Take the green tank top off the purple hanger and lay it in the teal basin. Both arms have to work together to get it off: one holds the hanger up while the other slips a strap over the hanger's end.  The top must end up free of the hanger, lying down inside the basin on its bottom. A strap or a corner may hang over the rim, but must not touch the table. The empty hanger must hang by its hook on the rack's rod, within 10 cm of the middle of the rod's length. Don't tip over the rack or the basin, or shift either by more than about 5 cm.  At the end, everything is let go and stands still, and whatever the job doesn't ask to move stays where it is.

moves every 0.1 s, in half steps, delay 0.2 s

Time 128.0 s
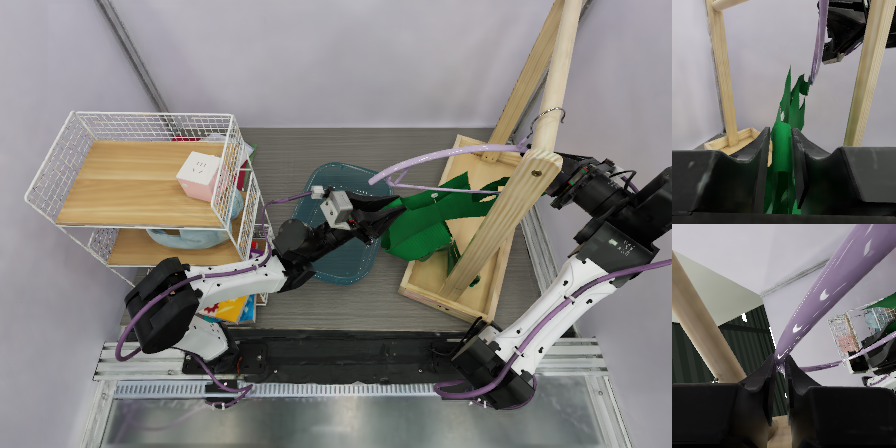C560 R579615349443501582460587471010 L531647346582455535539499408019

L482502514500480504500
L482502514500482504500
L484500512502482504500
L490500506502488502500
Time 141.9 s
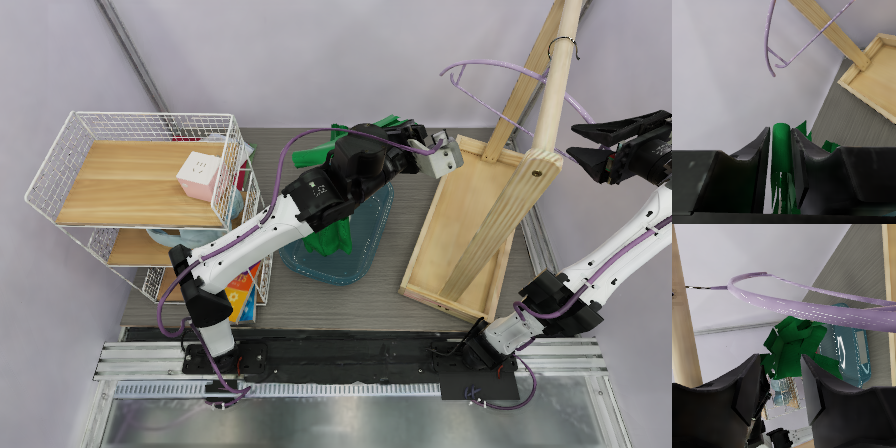C560 R607623363470532590524594475043 L538627369572506570540578452019

L488554486506498498490
L490560492
L490558498506500500490
L486552500506500500490
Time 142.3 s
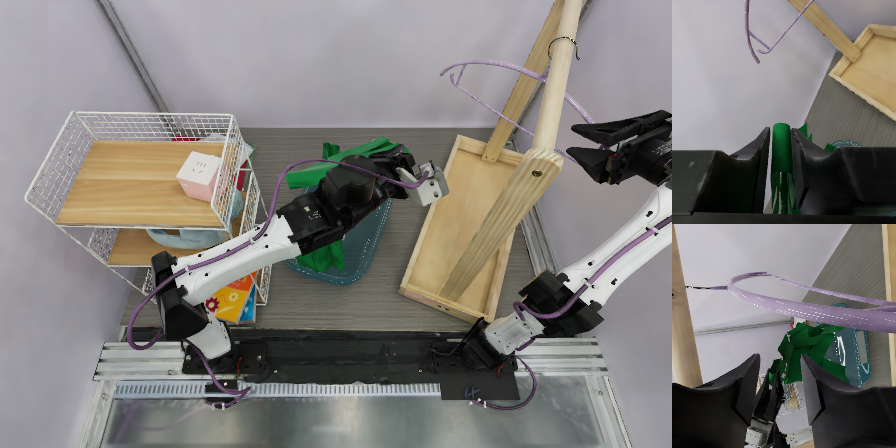C560 R607623363470532590524594475043 L535639366571507570539579452019

L490520500508500498490
L486510502508500498490
L486506504510502498490
L482514506508502500490
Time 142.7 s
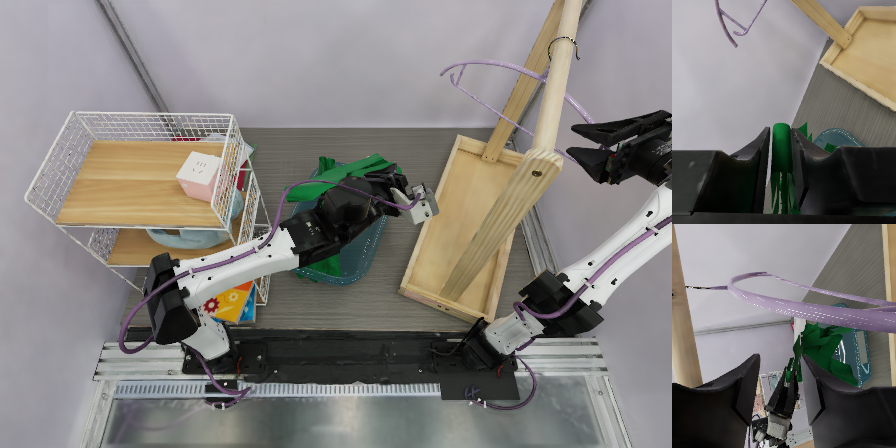C560 R607623363470532590524594475043 L534649365571509570537580452019

L484518508506500502490
L490516510506502502490
L494514506506502502490
L494514504
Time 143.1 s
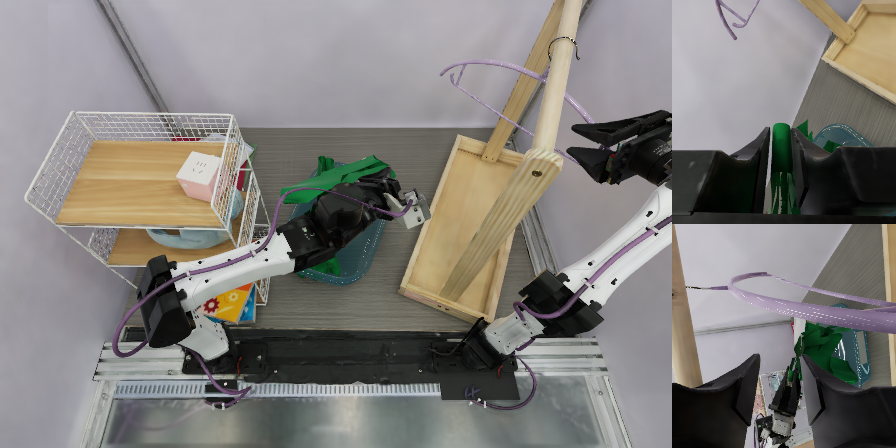C560 R607623363470532590524594475043 L531653365570508571537581454019

L496514504
L498512504
L500516504
L500520504500506504490
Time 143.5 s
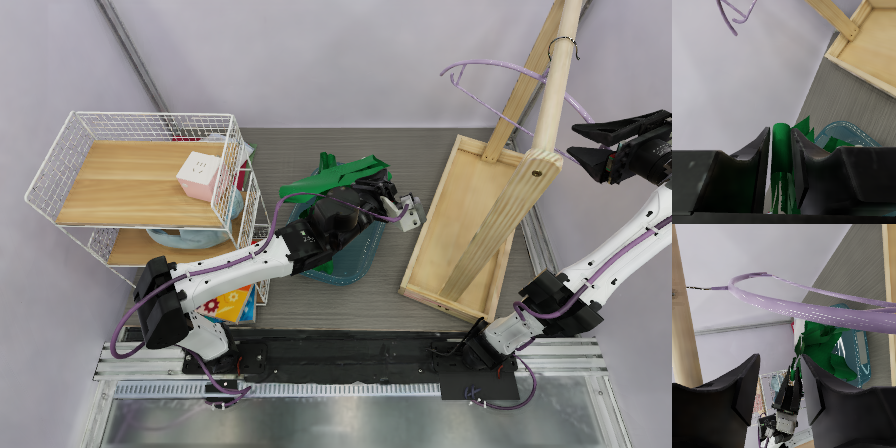C560 R607623363470532590524594475043 L529654366570506571537582456019

L502520502498506504490
L504516500498506504490
L508514498498506502490
L508514498498506502490
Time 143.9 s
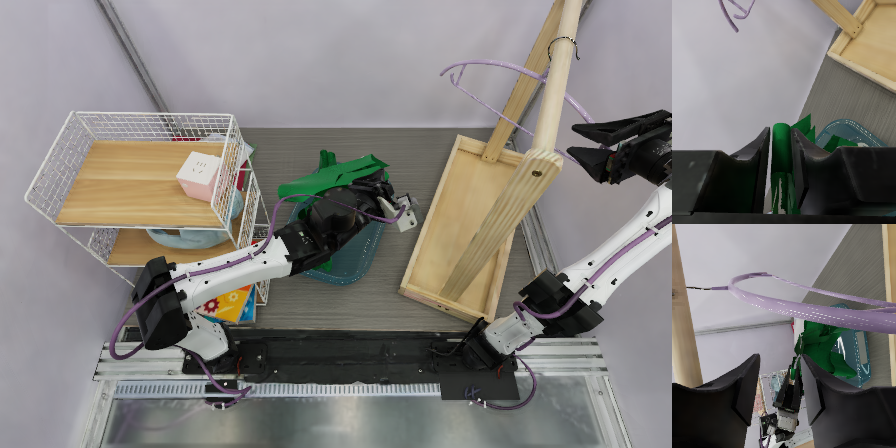C560 R607623363470532590524594475043 L528655367569506572537582457019

L508514498498506502490
L508512498498506504490
L508514498496506504490
L506514498496504502490
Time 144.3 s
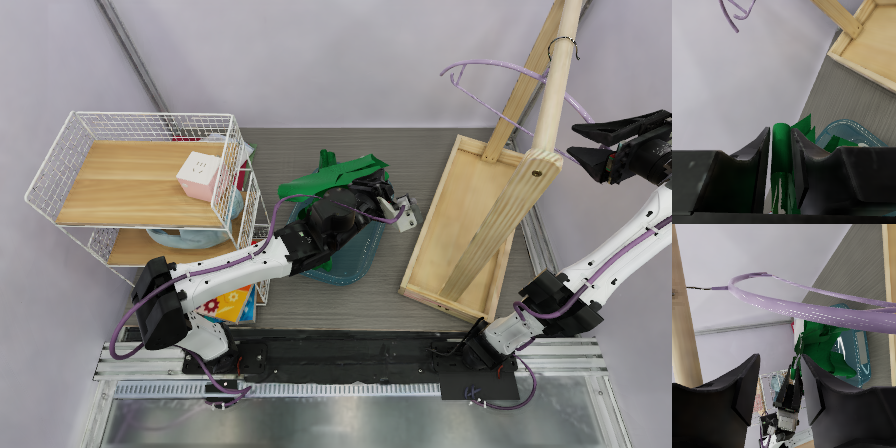C560 R607623363470532590524594475043 L528655367570505571537583457019

L504514498
L504512498
L504512498
L504512498
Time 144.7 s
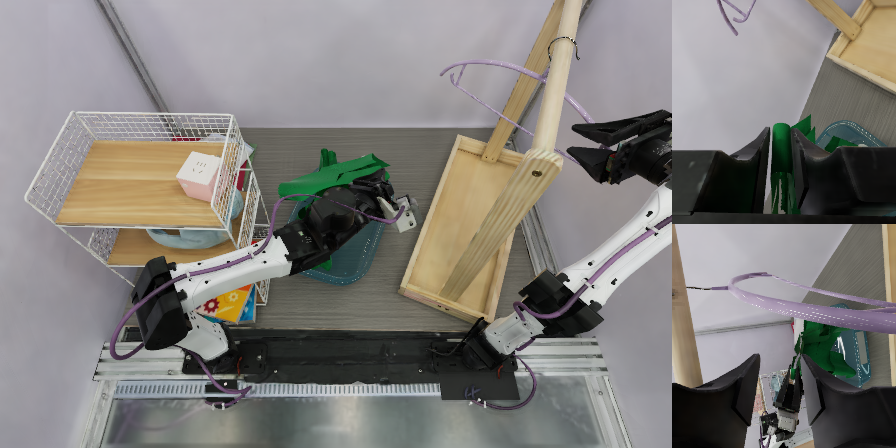C560 R607623363470532590524594475043 L529655366571506570536583457019

L504512498
L504512498
L504512498
L504512498
L502512498
L502512498
L502512498
L502510498
L502512500
L502510500
L502510500
L502510500
L502508500
L502508500
L504516498498502504490
L506522496500502506490
L512540490500502512490
L518556486502502518490
L522572482504502522490
L530586476504502526490
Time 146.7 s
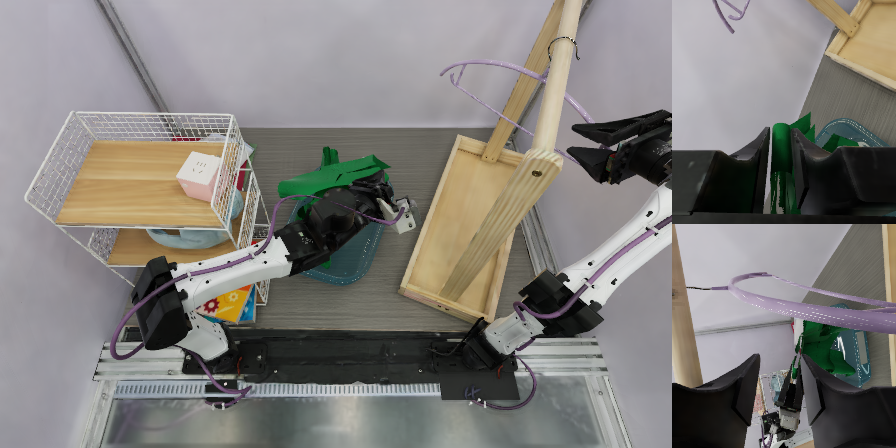C560 R607623363470532590524594475043 L528657367571507570534584458019

L532598472504504530490
L530604470502504532490
L524608470500504534490
L520608470498502534490
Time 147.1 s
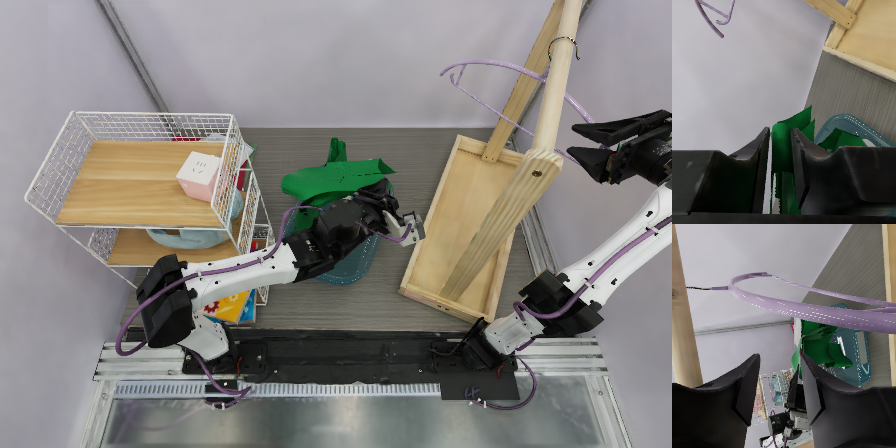C560 R607623363470532590524594475043 L531663364571508570526589463020

L516606474496502532490
L510606476494500532490
L506604480492500530490
L504602482490498530490
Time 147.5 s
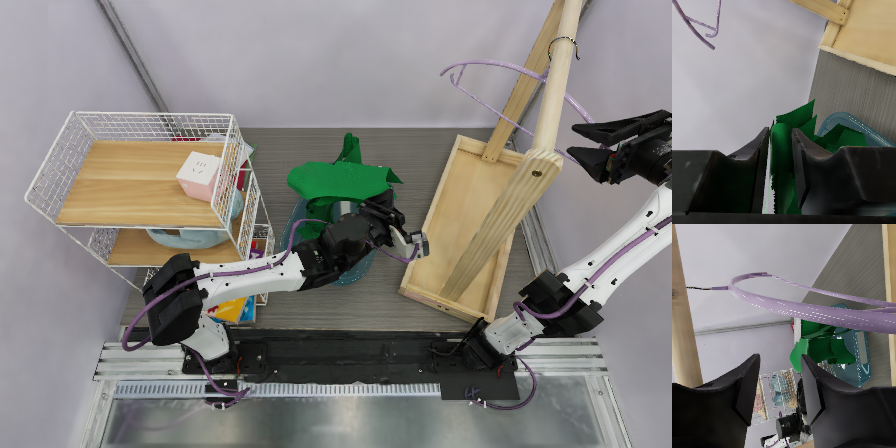C560 R607623363470532590524594475043 L534668361572509569519593469021

L504602484488498528490
L502602486486498528490
L500602488486498528490
L498604486486496528490
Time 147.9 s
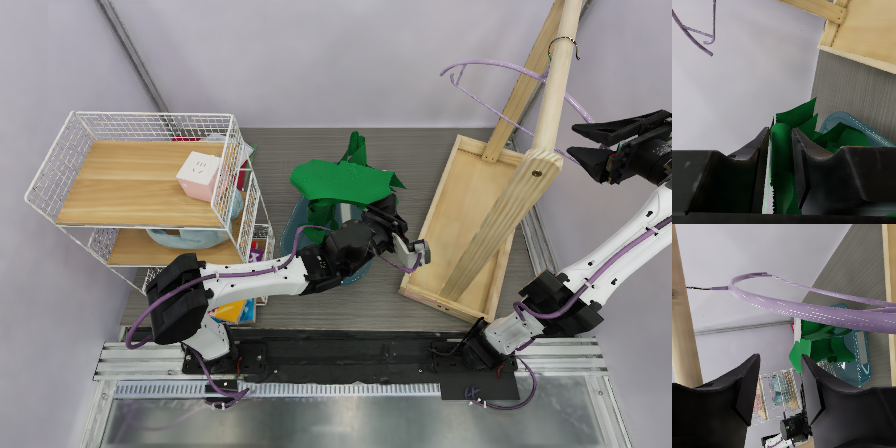C560 R607623363470532590524594475043 L535670360572509569516595471021

L498608486486496530490
L498606486484496528490
L496602490482496528490
L492598492482494526490
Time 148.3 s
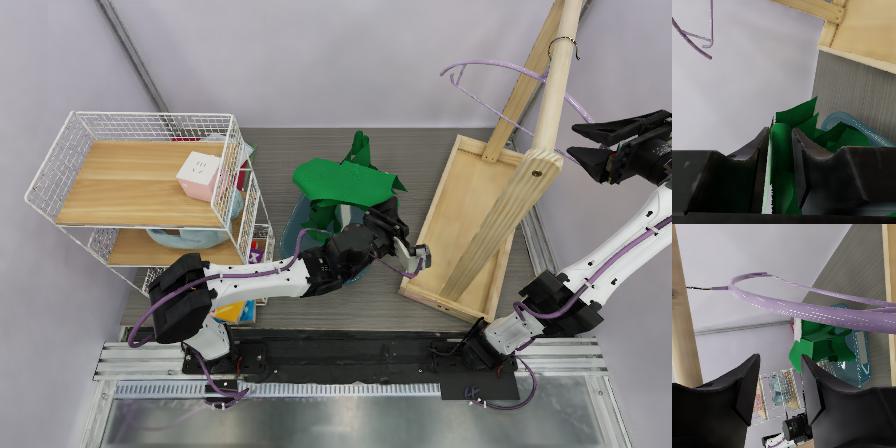C560 R607623363470532590524594475043 L536672359573509568514595473021

L492596494482494526490
L492596494482494526490
L492596494482494526490
L490596494482494526490
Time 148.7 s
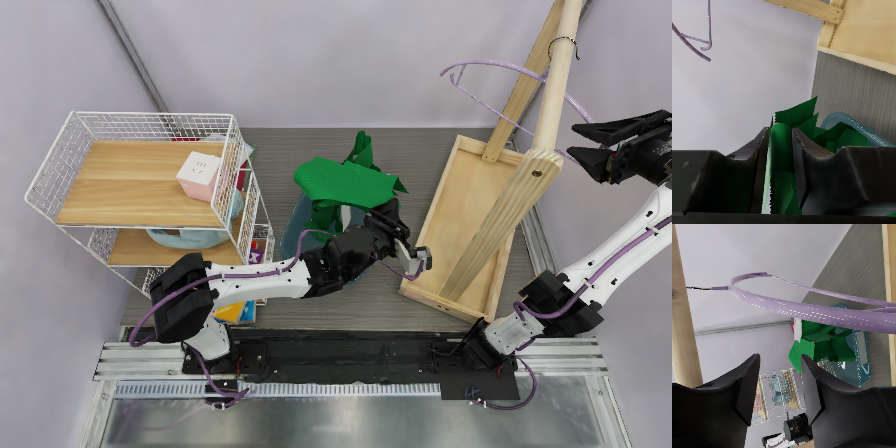C560 R607623363470532590524594475043 L536672358573509568513595473021

L490596494482494526490
L490596494482494526490
L490586492484494526490
L490578492488496526490
L488556492494496528490
L484534492500496528490
L478516492504496528490
L470498492506496524490
L458498495506496520490
L446496497506496516490
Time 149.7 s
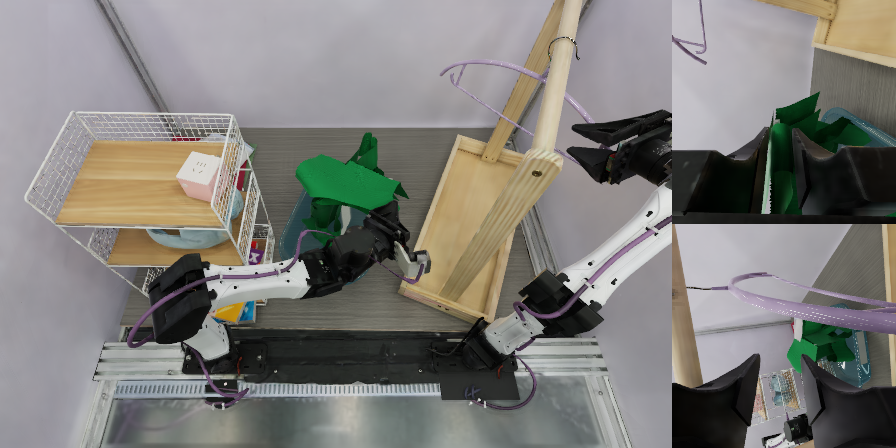C560 R607623363470532590524594475043 L535674357572514567506596473021

L436498499506496510490
L434498501506496508490
L436500505506494506490
L440502509506494504490
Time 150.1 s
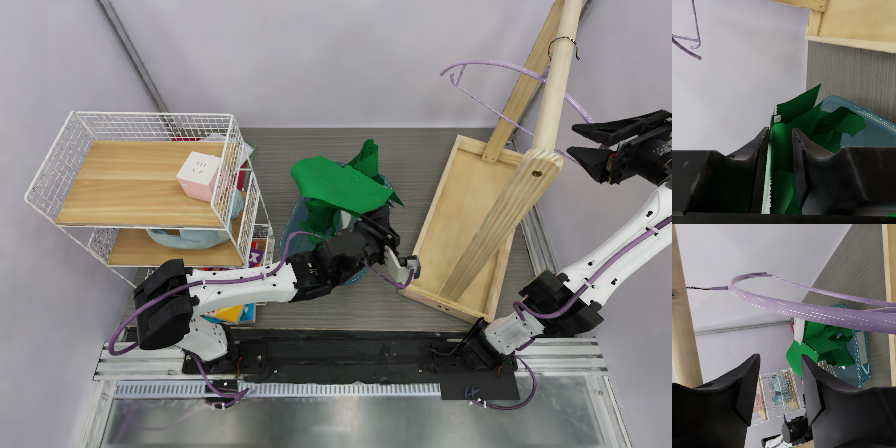C560 R607623363470532590524594475043 L528675355573517567503596472021

L452502509506494504490
L462500509506496504490
L470500508504498504490
L474500506
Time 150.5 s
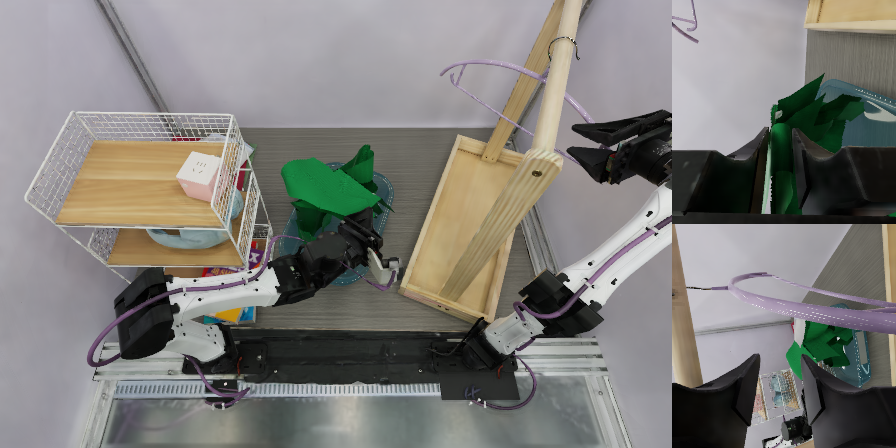C560 R607623363470532590524594475043 L520676355571517568503596472021

L474502506
L476502504504498502490
L478502504
L478504504
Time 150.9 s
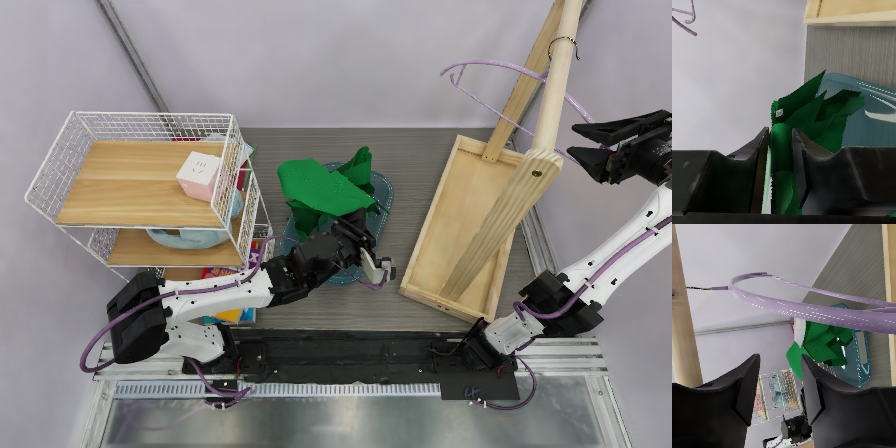C560 R607623363470532590524594475043 L517677355571517568504596472021

L484502504
L488500504
L494500504
L496498504
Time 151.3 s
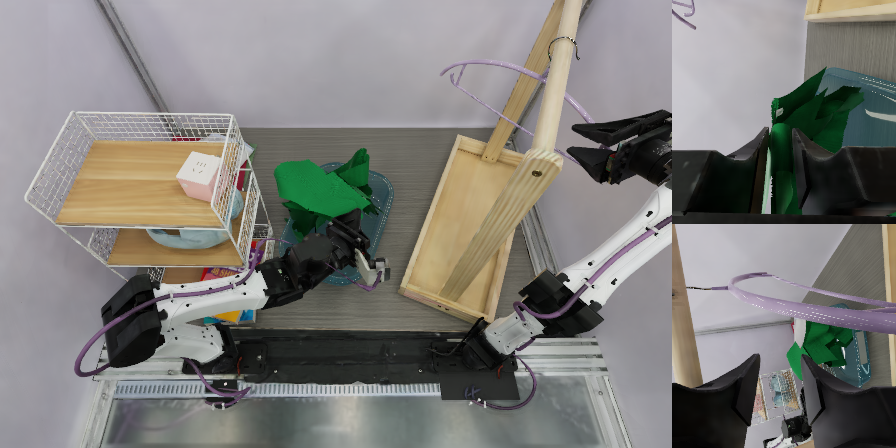C560 R607623363470532590524594475043 L515677355571517569505596472021

L496498504
L496498504
L496498504
L496498504
L496498502
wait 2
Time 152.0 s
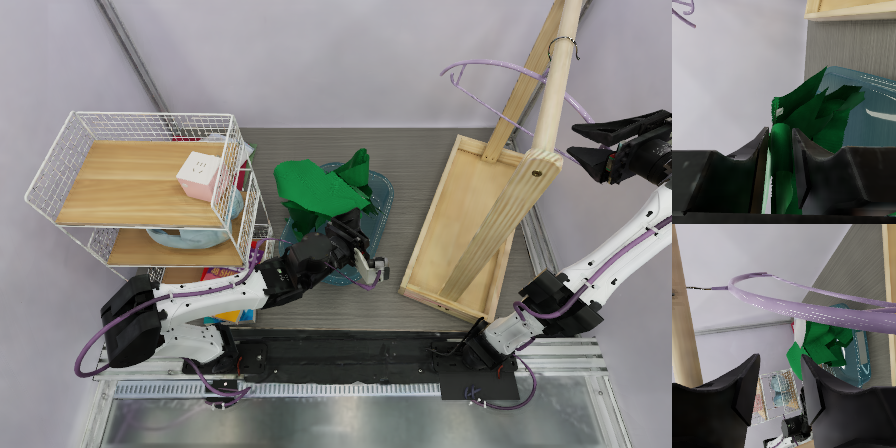C560 R607623363470532590524594475043 L515677356571517569504596472021

hold
hold
L500496500
L500496500
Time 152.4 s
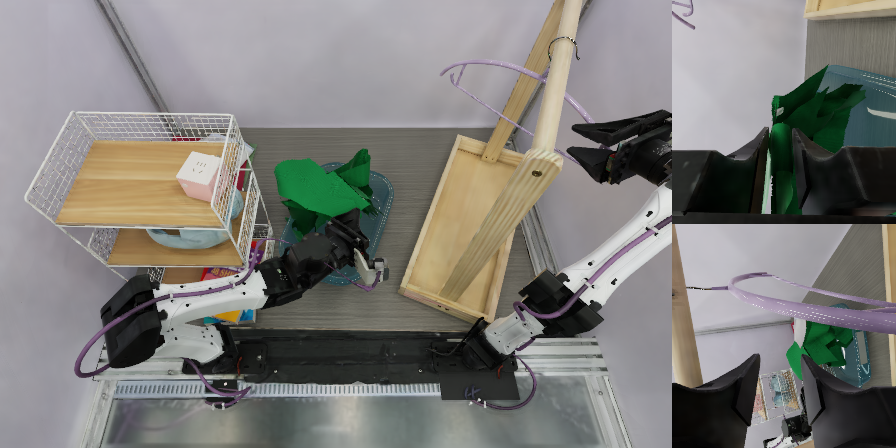C560 R607623363470532590524594475043 L515678356571517569503596473021

L500496500
L500496502
L500496502
L500496500
L500496502
L500496502
L500496502
L500496500
L500496500
L500496500
L498496502
L500488502500498498490
L504480502498500496490
L510460502496500492490
L516438502494500488490
L526416502492500480490
L534404504490500474490
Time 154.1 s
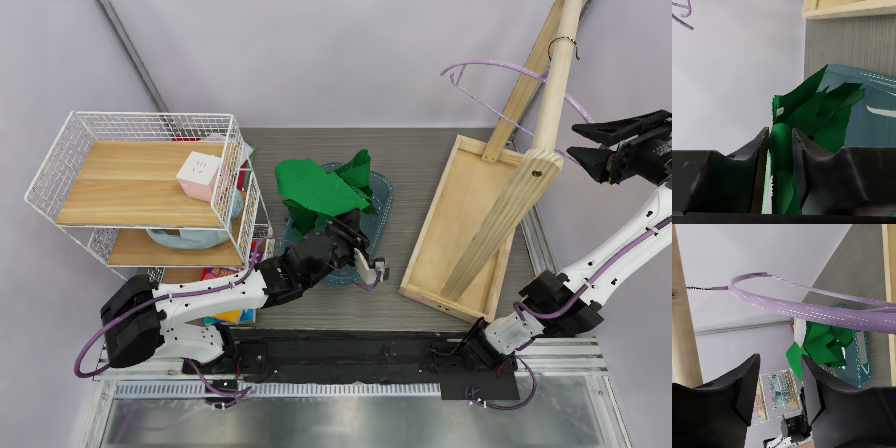C560 R607623363470532590524594475043 L515676356571519568502596471021

L542402505488500470481
L548394507488500466481
L550386505487500462481
L552382503487500460490
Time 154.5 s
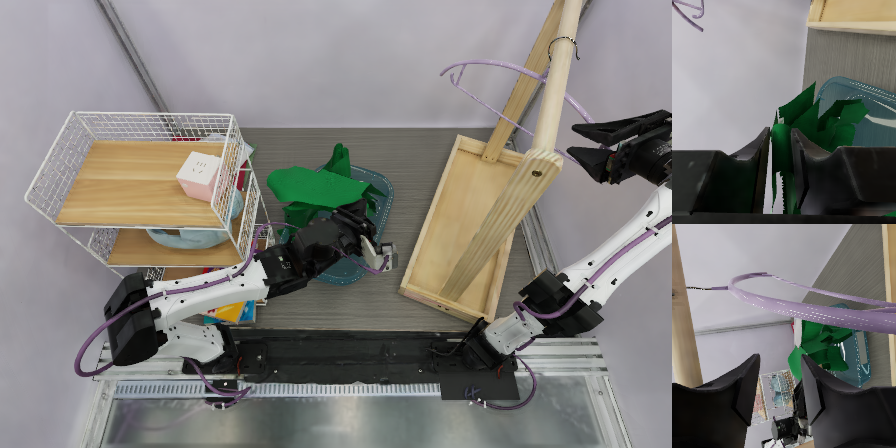C560 R607623363470532590524594475043 L520667357572519567510592463019

L554380501487502460490
L554380499487502460490
L552384497487504462490
L548388495490504464490
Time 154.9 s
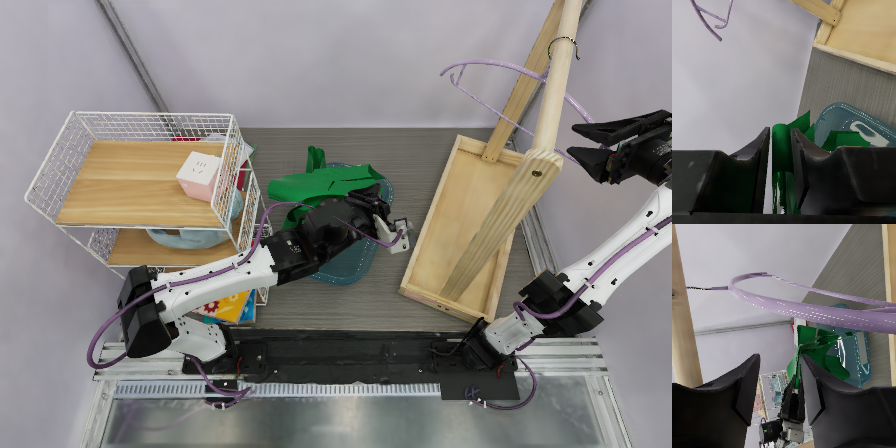C560 R607623363470532590524594475043 L527654359574514566523586455019

L538404495494504470490
L528420496496502476490
L518440494500502482490
L510448494504500484490
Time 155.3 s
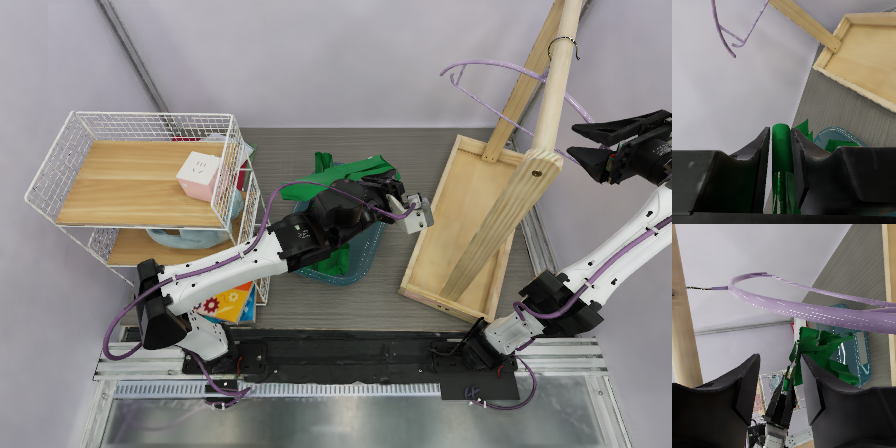C560 R607623363470532590524594475043 L533645359576511564532580449019

L506452494506500486490
L506448496508500486490
L504448496508500486490
L506446498510500484490
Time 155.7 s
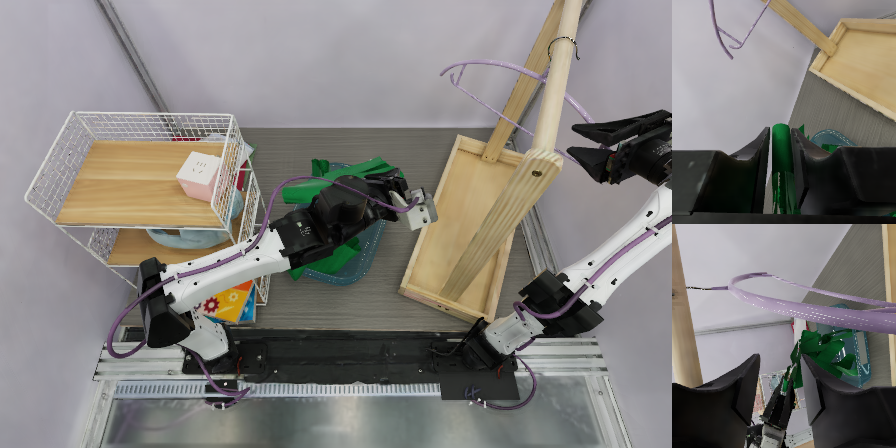C560 R607623363470532590524594475043 L534645359576513564532578446019

L504448498510500486490
L502458500508500488490
L500468502506500492490
L500482502504498494490
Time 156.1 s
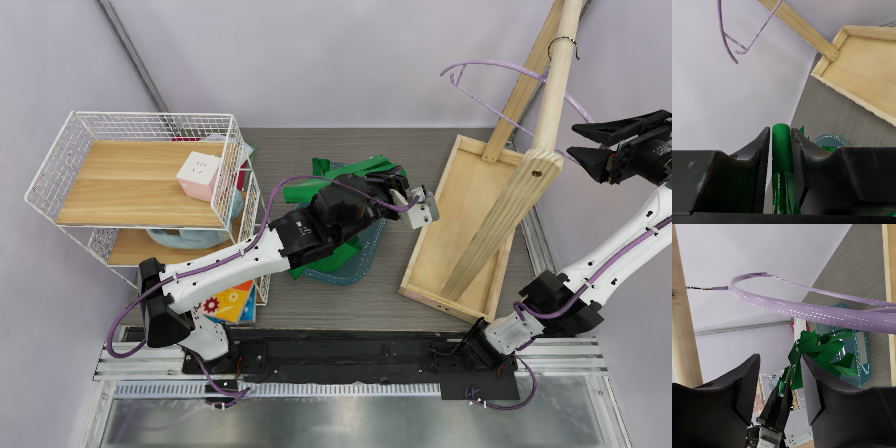C560 R607623363470532590524594475043 L535641358577508563535578448019

L498494502
hold
L498504502
L498508500
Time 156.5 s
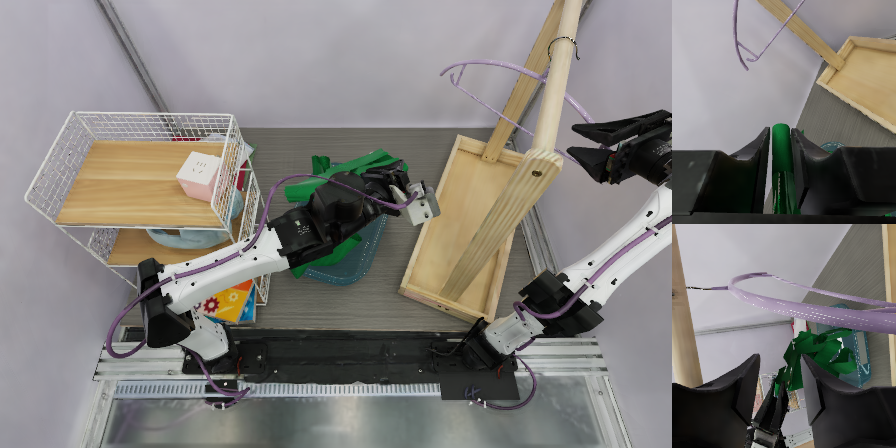C560 R607623363470532590524594475043 L535638358577504563538577449019

L498508500
L498508500
L498508500
L498508500
